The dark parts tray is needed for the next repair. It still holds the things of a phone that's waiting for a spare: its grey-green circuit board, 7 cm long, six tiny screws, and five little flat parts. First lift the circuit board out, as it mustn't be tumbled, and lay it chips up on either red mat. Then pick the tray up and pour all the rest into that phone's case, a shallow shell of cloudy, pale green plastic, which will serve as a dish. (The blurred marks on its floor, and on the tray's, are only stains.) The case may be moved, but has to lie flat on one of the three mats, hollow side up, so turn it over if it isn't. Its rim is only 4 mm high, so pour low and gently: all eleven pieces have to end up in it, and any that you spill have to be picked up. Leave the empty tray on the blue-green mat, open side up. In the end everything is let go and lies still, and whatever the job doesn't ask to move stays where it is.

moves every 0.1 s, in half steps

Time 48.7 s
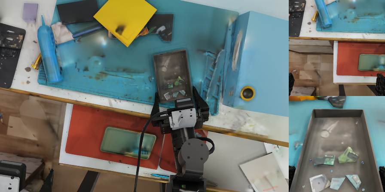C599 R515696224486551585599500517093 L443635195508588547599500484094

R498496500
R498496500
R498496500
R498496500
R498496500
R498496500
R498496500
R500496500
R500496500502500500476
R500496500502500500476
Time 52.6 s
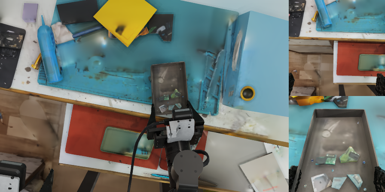C599 R510686216488561578599509508084 L443635195508588547599500484094

R432478392448540529490
R434478390449542531490
R434480392449542531490
R439484395449542533490
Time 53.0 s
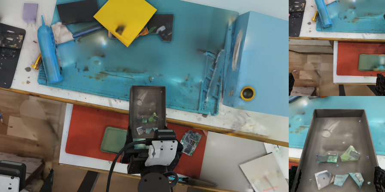C599 R496676204486572568596527492084 L443635195508588547599500484094

R442486401449542533490
R447488406453542535490
R448488410456542536490
R452492413458540538490
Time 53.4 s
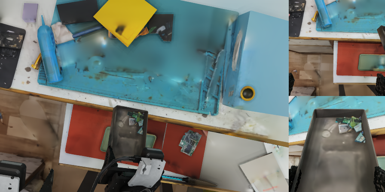C599 R485669193480580557587542472084 L443635195508588547599500484094

R453492419460538540490
R452498423463536543490
R448500426465532545490
R451510431468530546490
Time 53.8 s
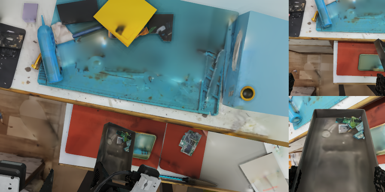C599 R478666184471581551570554454084 L443635195508588547599500484094

R456520435470528548490
R468540443473524543490
R475558450474520537490
R482566467479516530490
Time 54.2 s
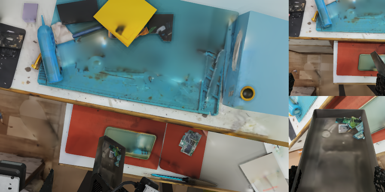C599 R475668176461579547552561440084 L443635195508588547599500484094

R486568476484512527490
R495564483487508519490
R502558486490506510490
R501538494493504505490
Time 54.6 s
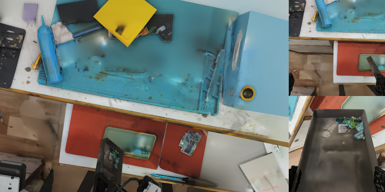C599 R474676173456578544545562435084 L443635195508588547599500484094

R499528496494502503490
R499522494
R501524494
R501524492
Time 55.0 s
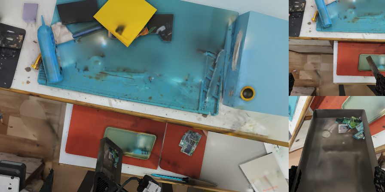C599 R474676173456578545544562435084 L443635195508588547599500484094

R501526492
R501522494
R501516496
R500506498
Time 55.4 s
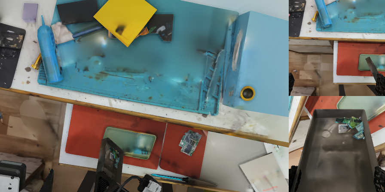C599 R474678172456578543543561434084 L443635195508588547599500484094

R500504500
R500504500
R500504500
R500504500
R500504500
R500504500
R500504500
R500504500
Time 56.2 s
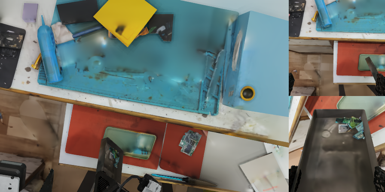C599 R474678172456579543543561434084 L443635195508588547599500484094

hold
hold
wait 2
R497494496497494515490
R493488495493486532490
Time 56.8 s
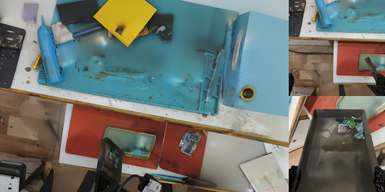C599 R475679173453578542541561432084 L443635195508588547599500484094

R502490500491488542490
R505492503494486546490
R507498505494486546490
R509502505495486543490
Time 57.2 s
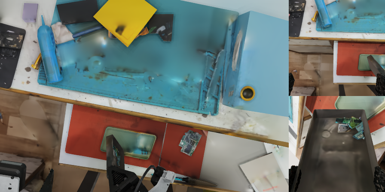C599 R480680175439570538526563427084 L443635195508588547599500484094

R509500505497488539490
R507496503498488535490
R501492504499490531490
R496492503499490527490
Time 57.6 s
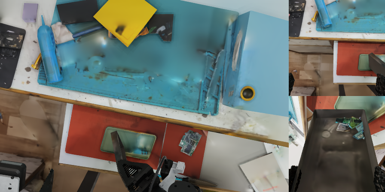C599 R483682177430561536516563424084 L443635195508588547599500484094

R494492499498490525490
R493490497498490523490
R496490499500492522490
R496488499500492524490
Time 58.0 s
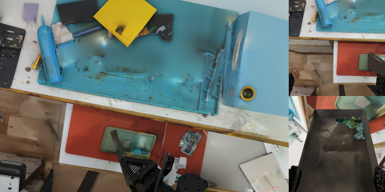C599 R484683178424555534510562422084 L443635195508588547599500484094

R496488501500492524490
R496490499498492525490
R495490497498492525490
R496488499498492525490
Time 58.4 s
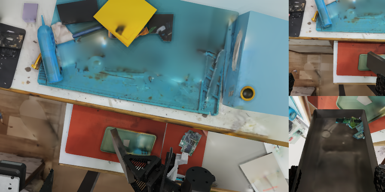C599 R485683179419549533504560420084 L443635195508588547599500484094

R496488499498492525490
R496488499498492525490
R496486501501494526490
R496486503501494526490
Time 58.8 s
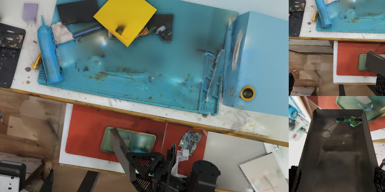C599 R486684180415542531499558419084 L443635195508588547599500484094

R494486501499494527490
R496488499499494527490
R500492500498494523490
R504494501496496521490
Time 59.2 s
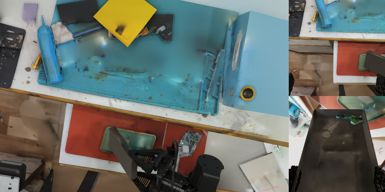C599 R487685181411535531493556417084 L443635195508588547599500484094

R502492500497496517490
R498490498498496511490
R496488499501496506490
R496488499501496504490
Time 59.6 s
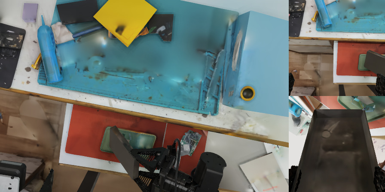C599 R487685181410532531491555417084 L443635195508588547599500484094

R494488499499496504490
R494488499499496504490
R496488499499496504490
R497490496
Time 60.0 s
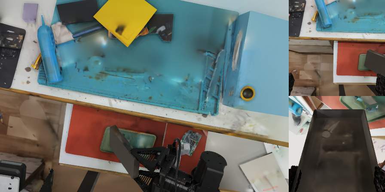C599 R487685182410532530492556418084 L443635195508588547599500484094

R497494494
R495496495
R497498496
hold
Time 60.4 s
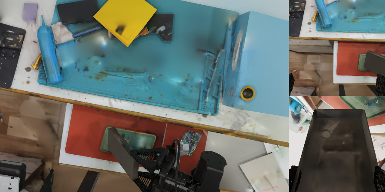C599 R487684181409530529492555417084 L443635195508588547599500484094

hold
hold
hold
R499488494494502499490
R500478488487502498490
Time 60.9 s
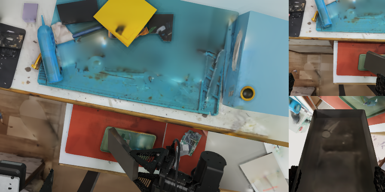C599 R487684180409530528492554416084 L443635195508588547599500484094

R504458489489502484490
R511440492496502466490
R529428513511500437490
R542428529519498413490
